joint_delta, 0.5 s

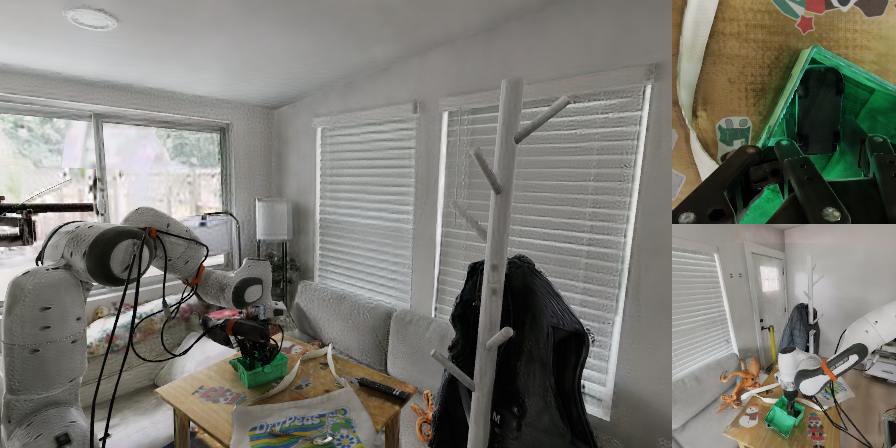R joints 5 2 13 -126 0 128 -2, 511 158 32, -1 0 -100, -35 94 0, 39. Camera -49 -738 623, 70 71 -13, 71 -70 2

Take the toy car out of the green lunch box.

R503500500496484498518461
